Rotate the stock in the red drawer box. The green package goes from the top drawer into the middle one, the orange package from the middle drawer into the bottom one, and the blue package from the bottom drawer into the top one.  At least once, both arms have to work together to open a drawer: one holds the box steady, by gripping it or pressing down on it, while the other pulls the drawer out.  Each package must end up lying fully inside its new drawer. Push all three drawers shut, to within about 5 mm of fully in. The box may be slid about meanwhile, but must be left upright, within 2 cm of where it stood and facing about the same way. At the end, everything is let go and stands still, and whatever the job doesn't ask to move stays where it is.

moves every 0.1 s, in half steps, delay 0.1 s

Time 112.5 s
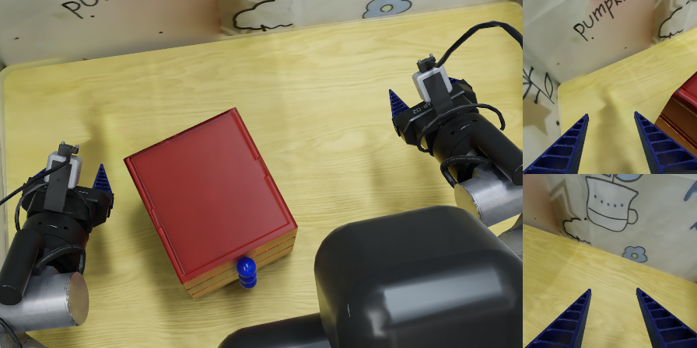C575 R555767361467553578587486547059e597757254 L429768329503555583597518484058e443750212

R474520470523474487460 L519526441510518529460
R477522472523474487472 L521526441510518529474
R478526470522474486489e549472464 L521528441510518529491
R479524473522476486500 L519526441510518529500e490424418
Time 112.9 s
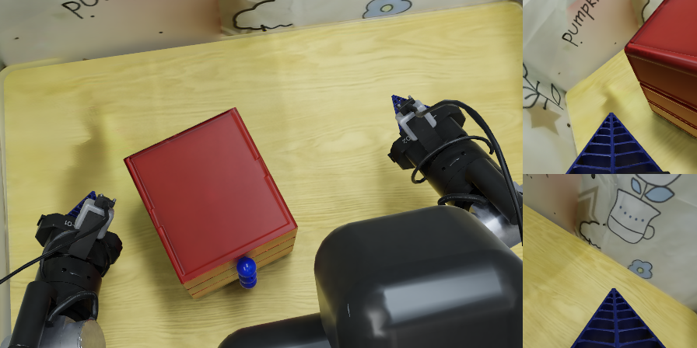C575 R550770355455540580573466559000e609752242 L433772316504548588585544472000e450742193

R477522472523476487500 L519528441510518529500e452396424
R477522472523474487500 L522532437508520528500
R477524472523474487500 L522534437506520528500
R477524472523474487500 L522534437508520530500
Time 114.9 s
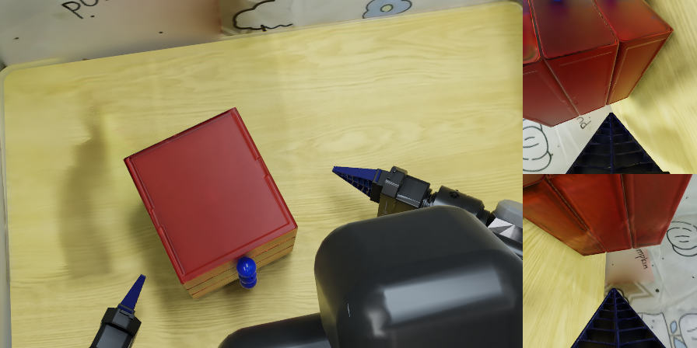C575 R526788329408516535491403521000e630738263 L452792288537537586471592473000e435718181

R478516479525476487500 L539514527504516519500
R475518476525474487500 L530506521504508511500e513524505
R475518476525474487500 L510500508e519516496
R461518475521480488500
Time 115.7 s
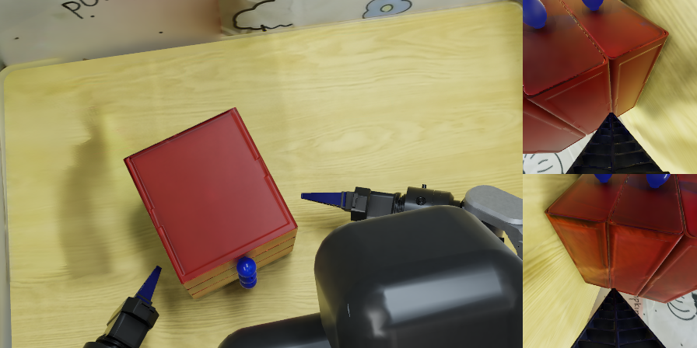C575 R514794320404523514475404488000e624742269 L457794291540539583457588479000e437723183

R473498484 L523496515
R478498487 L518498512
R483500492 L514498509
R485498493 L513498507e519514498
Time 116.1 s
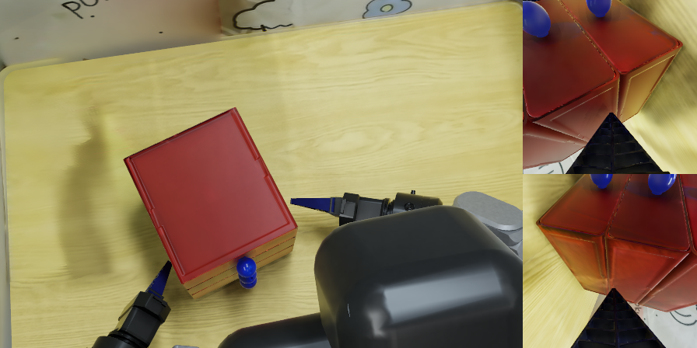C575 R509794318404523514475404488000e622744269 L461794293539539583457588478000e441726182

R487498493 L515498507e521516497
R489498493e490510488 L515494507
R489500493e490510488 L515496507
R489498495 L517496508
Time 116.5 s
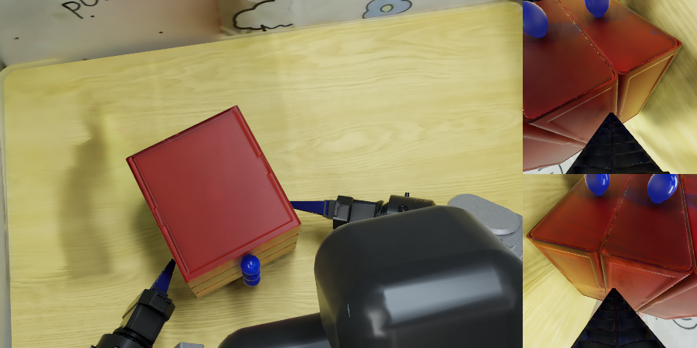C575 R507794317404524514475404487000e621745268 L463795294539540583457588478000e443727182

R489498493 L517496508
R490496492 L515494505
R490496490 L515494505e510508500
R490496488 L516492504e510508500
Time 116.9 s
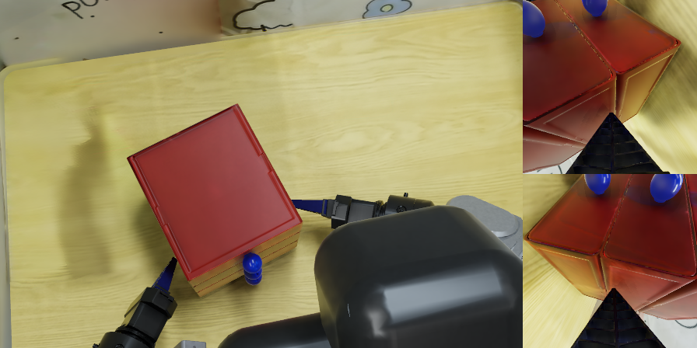C575 R507795318404524515474404487000e621745268 L463795295538541583457587477000e443728182

R490494488 L516490504
R490494488 L516490504503504497500
R490496488 L516490504503504497500
R490496488 L516490504
R490494488 L516490504
R486494491 L518490510503504497500
R483496492 L523490517503504497500
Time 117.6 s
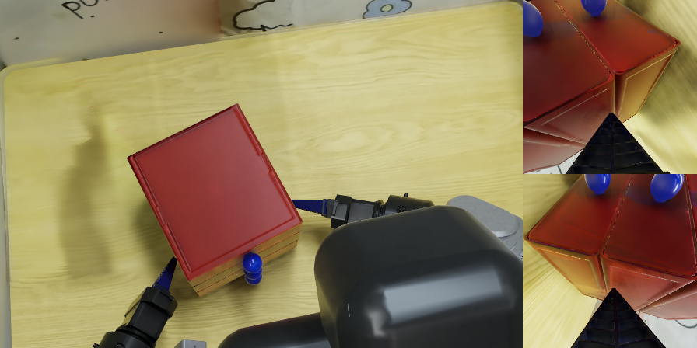C575 R507795318404524516474404487000e620745268 L463796295537541583457587477000e444728182

R484494500 L521492523503506497500
R485494503 L523490528503506497500
R486492509499498504500 L521488533503508497500
R487490511 L522488538503508497500
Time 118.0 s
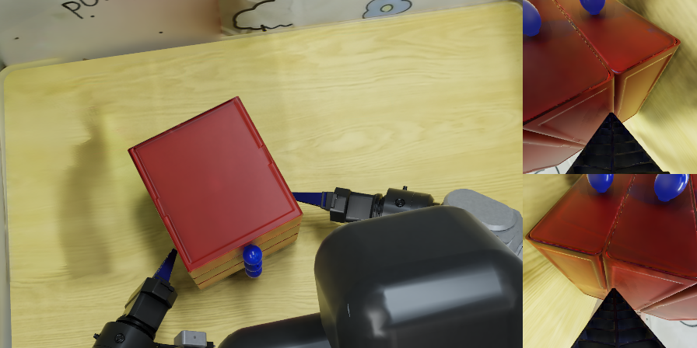C575 R507795322405525517473405487000e620745270 L463796299538541583457587477000e441730185

R486490517499498504500 L521488544503508497500
R485490521499500504500 L522488546503508497500
R484488525 L522488550503508497500
R486488528499498506500 L521488552503508497500
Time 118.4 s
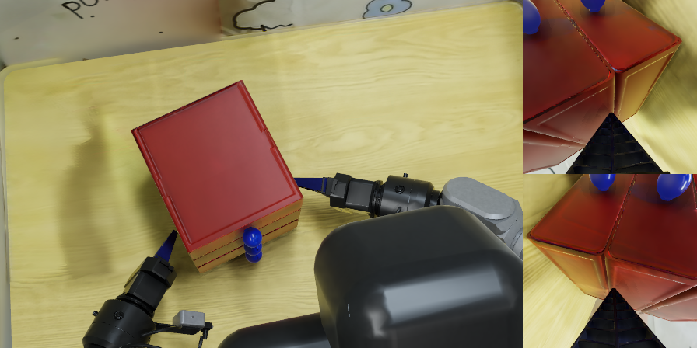C575 R507796329405526519472405488000e618745273 L463796308539541582456587477000e435732192

R485488529499498506500 L521488554503510497500
R485488529499500506500 L521490554503510497500
R483488531 L520490556503508497500
R483488531499498504500 L520490556503508497500
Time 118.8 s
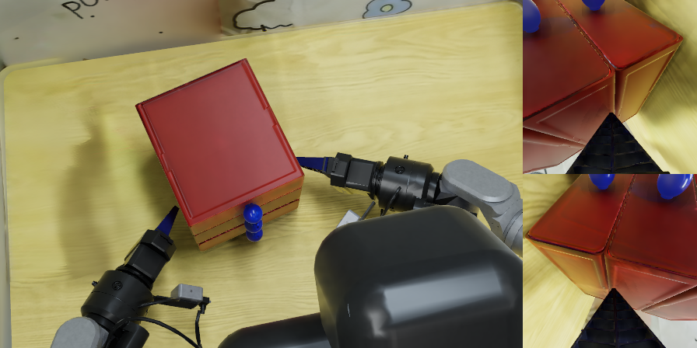C575 R508796338406525522472405489000e615746277 L463796318542541581456587479000e429734202

R482488533499500504500 L520490556503508497500
R481486531 L518490555503508497500
R481488529499498506500 L519490553502508498500
R481488529501498506500 L519490551502510498500
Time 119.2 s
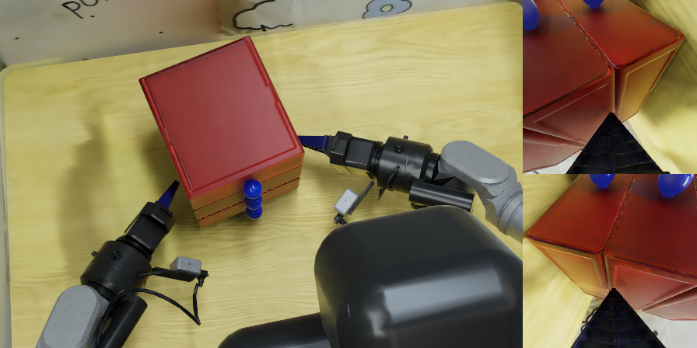C575 R509796348406526524471405490000e612745282 L463796329544540580456587480000e425736213

R482488527501498504500 L520490548501510496500
R483488523499498504500 L521490544501508496500
R482488508 L521490525503506497500
R481488504499496506500 L520490521503506497500
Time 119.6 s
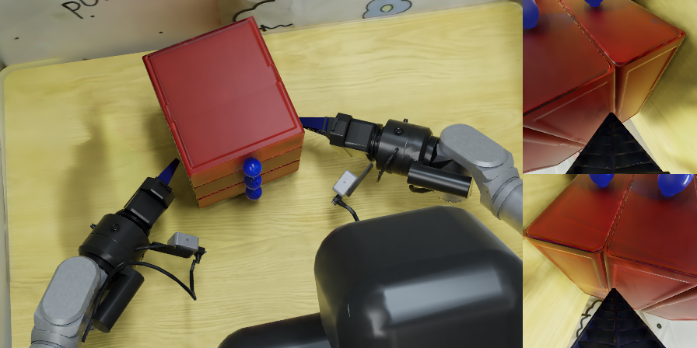C575 R509796355407525526471405490000e608745286 L463795338546540579455587482000e423737222

R481488504 L519492523501506496500
R480488506501498504500 L521492525501506496500
R481488502 L520492519501506496500
R480488500 L521490515501506496500
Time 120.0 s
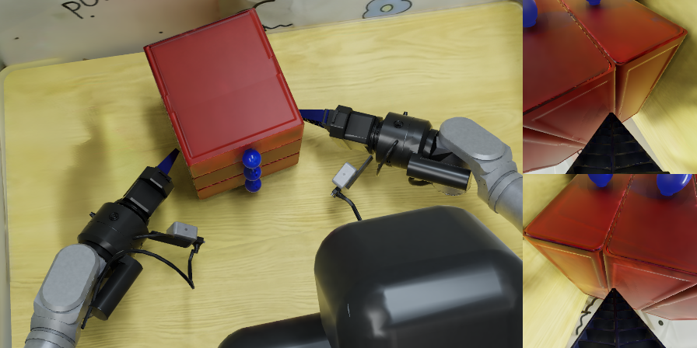C575 R509796359407525527472405491000e606745288 L462796342547540579455587482000e422737226

R480490500 L522490513501506496500
R480490498 L522490511501506496500
R480488496 L522492511501506496500
R482488496499498504500 L522492511503506497500
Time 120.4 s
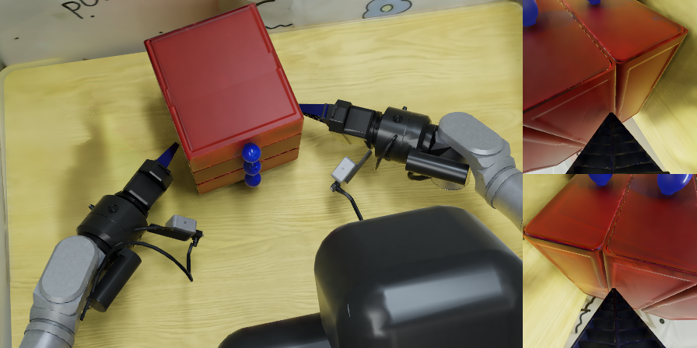C575 R509796361407525527472405491000e605745290 L462795345547540578455587483000e422737229

R481490494 L523492509
R480490489 L521492505
R480490487499494504500 L522490501
R480490487499494504500 L522490501
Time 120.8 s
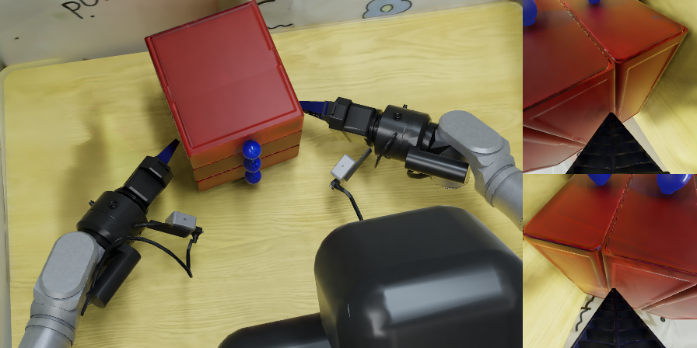C575 R509795362407525528472405491000e605745290 L462795346548540578455587483000e423738230

R480490487499496504500 L522492501
R481490485501496504500 L522492501
R481490485501496504500 L522492501
R481490485499494504500 L523492499
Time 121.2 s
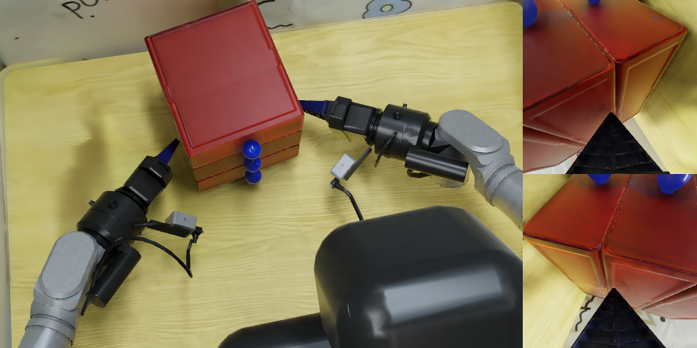C575 R509795363407525528471405491000e604745290 L462795346548540578455587483000e423738230

R481490485499494504500 L523492499
R481490483499494504500 L522490501
R481490483499496504500 L522492501
R481490485499496504500 L523492499
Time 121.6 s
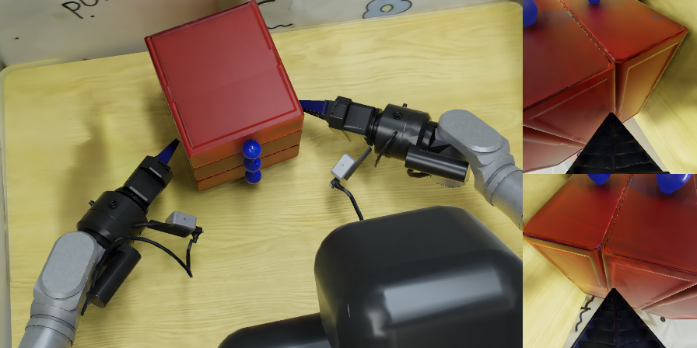C575 R509795363407525528472405491000e604745290 L462795346548540578455587483000e423738230

R481490485501494504500 L523492499
R481490483501494504500 L520492500
R481490483499494504500 L522492501
R481490485499496504500 L523492499
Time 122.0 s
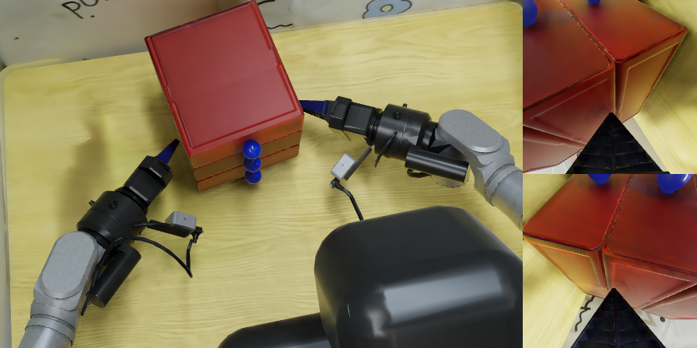C575 R509795363407525528472405491000e604745290 L462795346548540578455587483000e423738230

R500490492499496504500 L504492493
R518490500499494504500 L485492484
R533492507 L467494482
R545500520 L451500483
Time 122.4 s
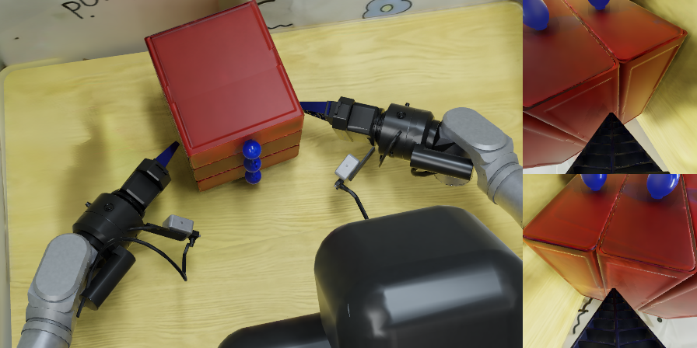C575 R510794361406523525474404491000e605744291 L463794344551538577456588485000e423738229

R542502497499492494540 L468472489496502501500
R533502473498484489540 L484442496491508502500
R528502459497478487540 L500422502493512503500
R512500472497486493522 L502454500498508502500
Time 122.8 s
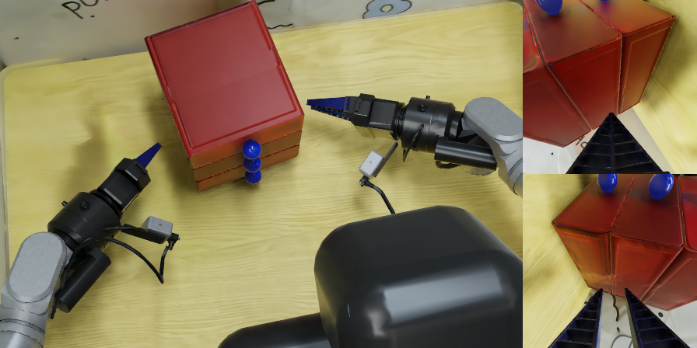C575 R519794360406528518470405490036e610740293 L456787342553542574455588483000e416730228

R515500477498486491509 L502456500496508501500
R520502464496480489500 L500442500492510500500
R529502461497478487500 L497422503493512503500
R516502475497486493500 L502456498496508501500
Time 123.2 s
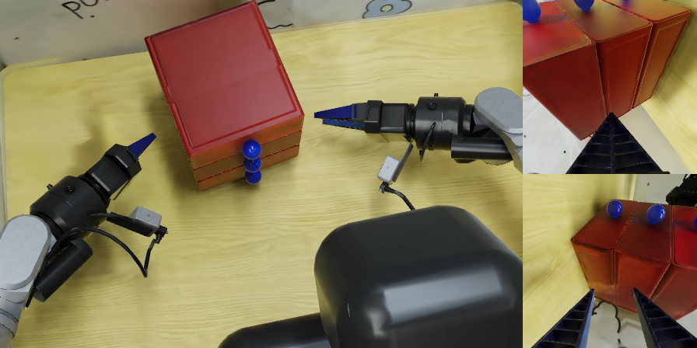C575 R522795355406534508465407489051e614736295 L455777342556544570454587482000e410719231

R512502472497486493500 L500456500496508501500
R515504462496480489500 L500440498494510501500
R520504455497478487500 L497422505496512501500
R510502474500486492500 L500454502496508501500
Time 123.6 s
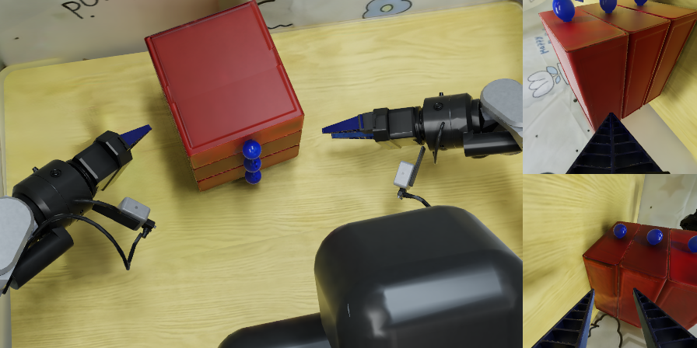C575 R526795348409540496461409486051e616732297 L455766342560548564452586481000e406709233

R483506467499490494500 L513462517495506505500e495458532
R459506454497488493500 L528458529490510506500
R452506448497486495500 L531448538492512508500
R448506460498492498500 L534474542492508508500
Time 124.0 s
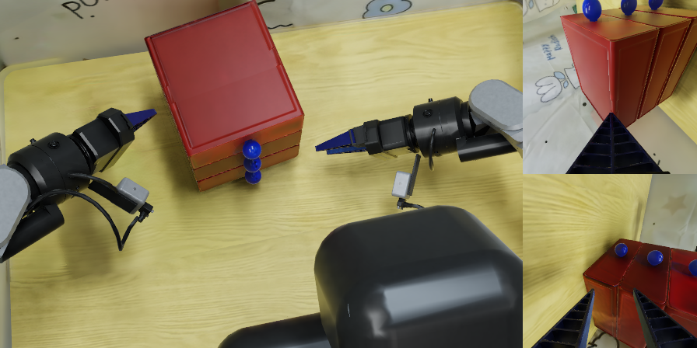C575 R523797341412545487457411484051e617730298 L459757345564552557450584480000e405700240

R436508465 L542492548493504511500
R434504467 L549500548494506509500
R454502475 L533498534497504505500
R482500490 L524500528497502505500
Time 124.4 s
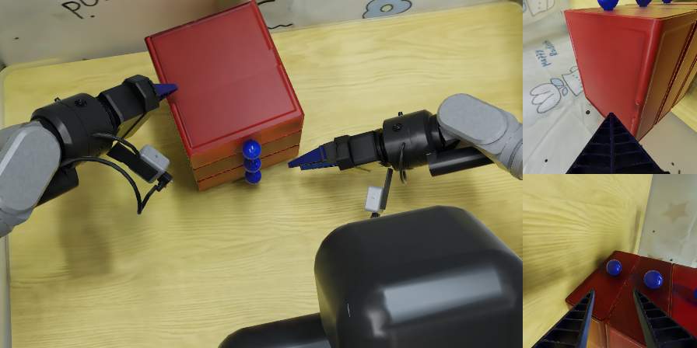C575 R511798333413546484456412483051e614731300 L467754354563559551443579477000e408698253

R497502497 L523502528497502505500
L525498526497504503500
L518500520497502503500
L513500517
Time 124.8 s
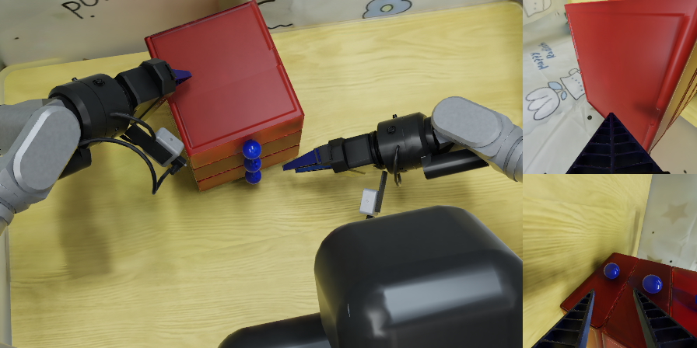C575 R510798333413546484456412483051e613732300 L472754359562563548440577476000e410698260

L511502513499500504500
L508502512
L510500510500502502500
L508500510
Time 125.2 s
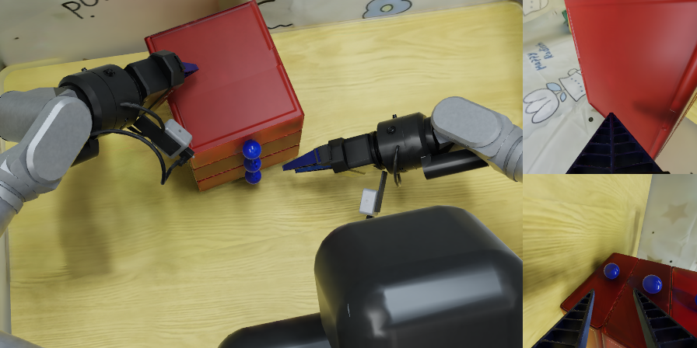C575 R510798333413546484456412483051e613732300 L474754361561564547439575476000e412698264

L508500510498500502500
L506500510
L505500505
hold
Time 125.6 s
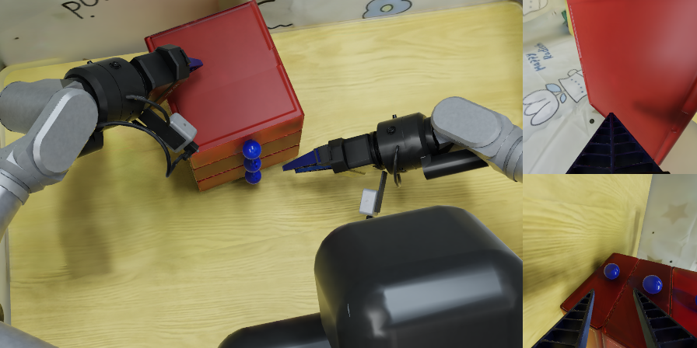C575 R510798333413546484456412483051e613732300 L476754363560565546438575475000e413698266

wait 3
L499504496
L497506493500502502500
L496508489
L494504492
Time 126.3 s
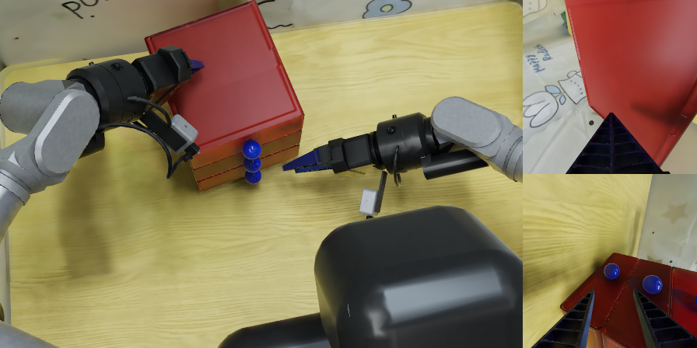C575 R510798333413546484456412483051e613732300 L476755362560565546438574476000e413698266

L494506492
L494506490
L494506488
L495504493
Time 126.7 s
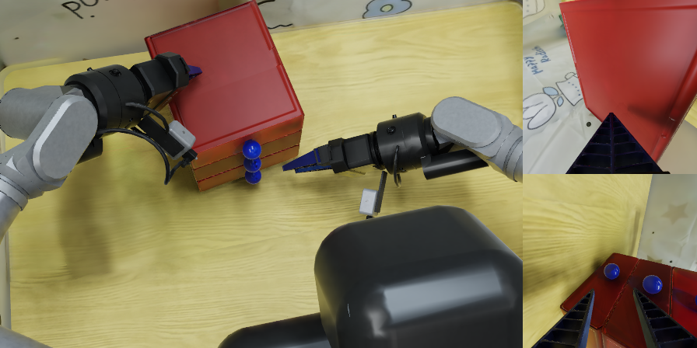C575 R510798333413546484456412483051e613732300 L475756360560566546437574476000e413698264

L498506498
L498508500
L498508500
L500510500
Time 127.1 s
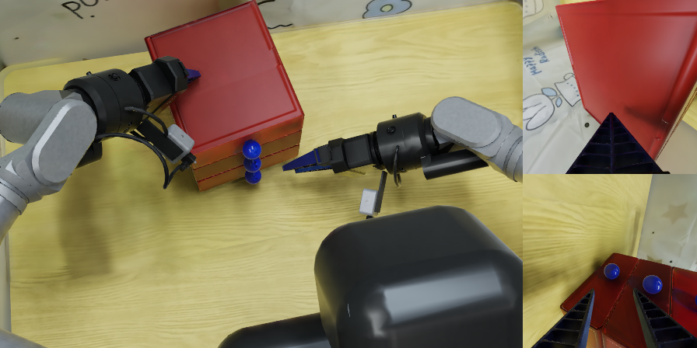C575 R510798333413546484456412483051e613732300 L475758360560566546437574476000e412699264

L500512502
L498512502
L498512502
L498514500
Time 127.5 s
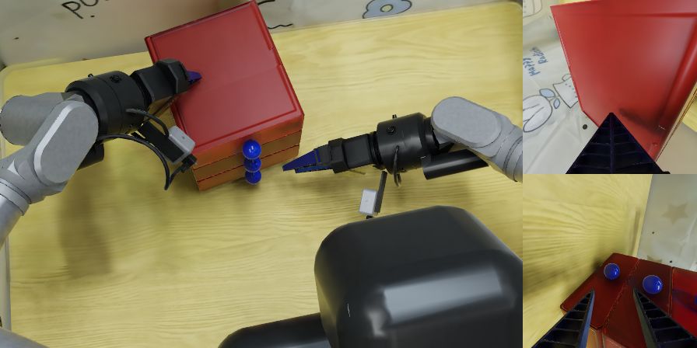C575 R510798333413546484456412483051e613732300 L475760360560566546437574476000e413700264

L498512500
L498512500
L500500500
L500500500
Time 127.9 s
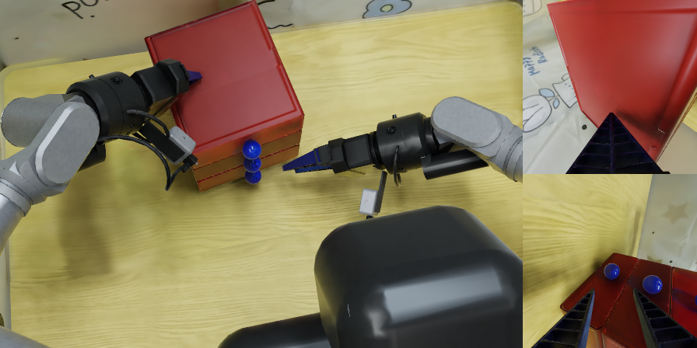C575 R510798333413546484456412483051e613732300 L475760360560565546438575476000e413701264

hold
hold
L498508500
L498512500
L498516500
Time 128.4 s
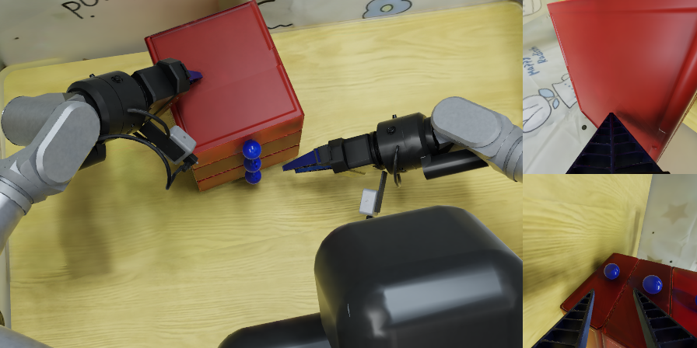C575 R510798333413546484456412483051e613732300 L475760361560565546438574476000e413701264

L498518498
L497516493
L497516493
L496516491
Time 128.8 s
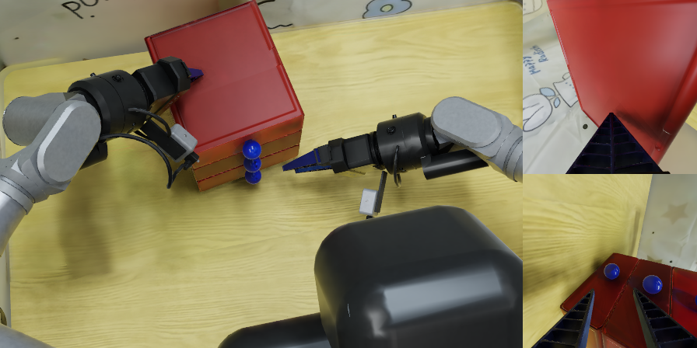C575 R510798333413546484456412483051e612732300 L475760362560564547438575477000e413701265

L496516491
L496516491
L496516491
L496516491
L496516491
R480510500 L496516491
R461520499 L496516491
R451524499 L496516491
R454524504502502498500 L496516491
R457522501 L496516491
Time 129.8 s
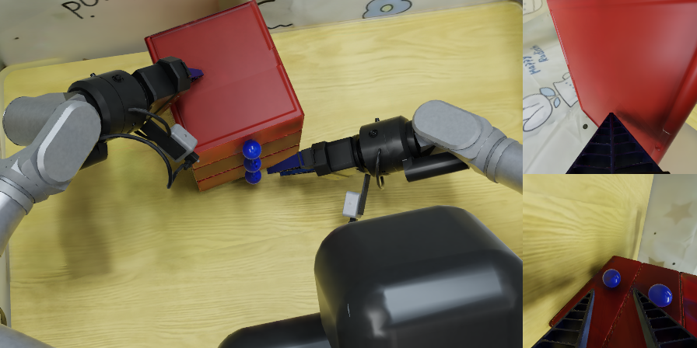C575 R502802332413546484456412483051e606735301 L475760362560564547438575477000e413701265

R462522498 L496516491
R466522498 L496516491
R467520499 L496516491
R482510500 L496516491
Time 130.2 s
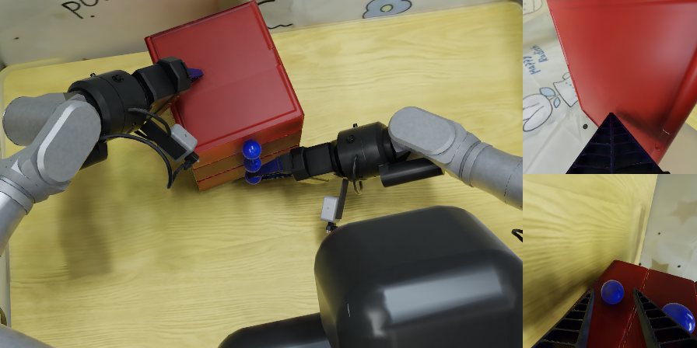C575 R495806331413546484456412482051e600738301 L475760362560564547438575477000e413701265

R494502501 L496516491
R500498502500500502460 L496516491
R500498502500500502460 L496516491
R500498502500502500461 L498516491
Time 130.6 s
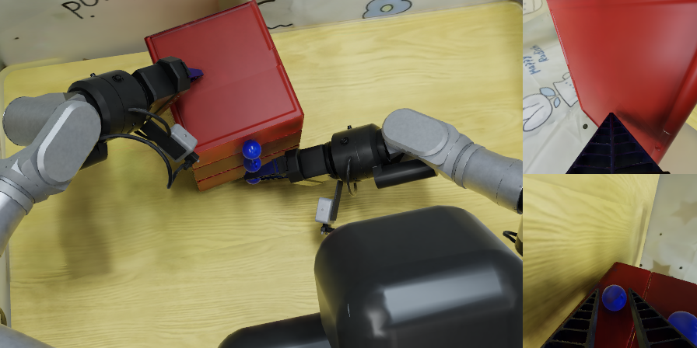C575 R493807331413547484456412482034e597739301 L475760362560564547438575477000e413701264

R500498502500502500471 L498516491
R500498500500500500471 L496516491
R500498502500500500471 L496516491
R510500476 L496516491
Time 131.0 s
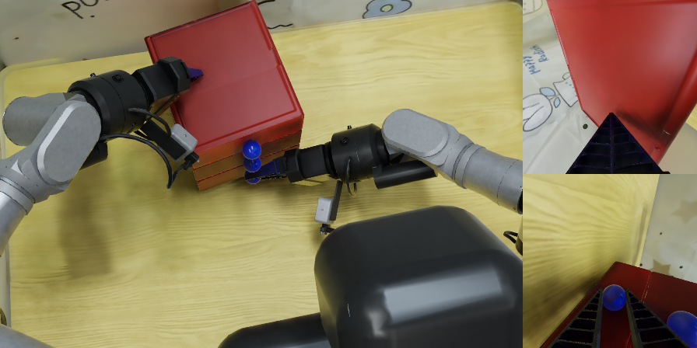C575 R492807331413547484456412482030e598739301 L475760362560564547438575477000e413701264

R520500449498498500490 L496516491
R526498430496494499490 L498516491
R528500428496492499490 L496516491
R525500434496492499490 L496516491
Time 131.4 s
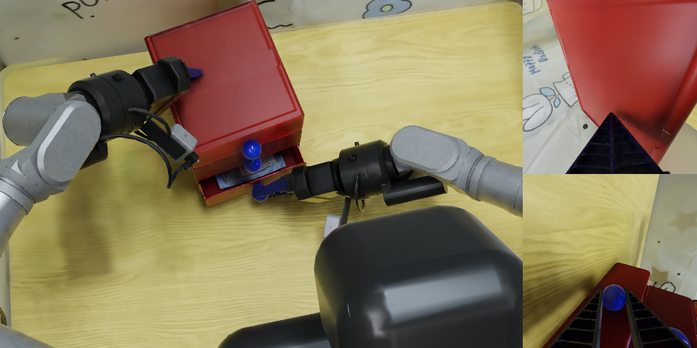C575 R496807322413547482456412483030e605738298 L475760362560564547438575477000e413701264

R525500434496492499490 L496516491
R526500430496492499490 L496516491
R526500432496492499490 L496516491
R526500432497492497490 L496516491
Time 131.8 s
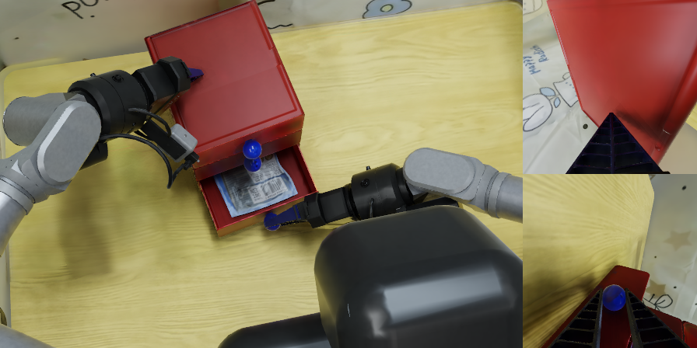C575 R502807309415547476456412483030e612737295 L475760362560564547438575477000e413701264

R526500430497492497490 L496516491
R523500433498494500490 L496516491
R518500447 L496516491
R516500456 L496516491
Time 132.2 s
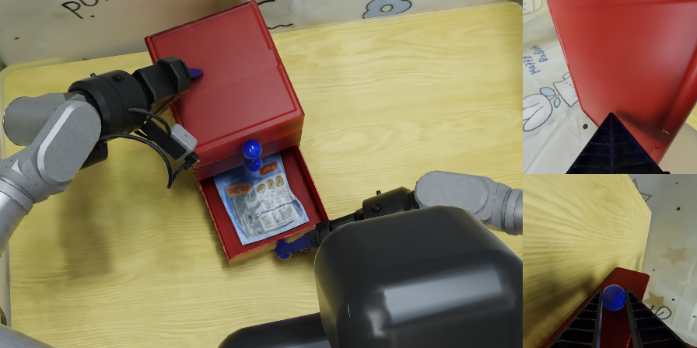C575 R506807297416547472456412482030e617736292 L475760362560564547438575477000e413701264

R510500474 L496516491
R503500488 L496516491
R501500496500498500523 L496516491
R501500496500498500523 L496516491
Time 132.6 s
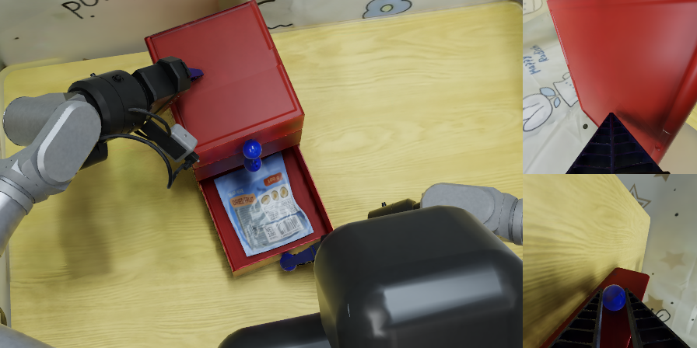C575 R508807293416547472456412482030e620735290 L475760362560564547438575477000e413701264

R500502498500500500520 L496516491
L496516491
L496516491
L496516491
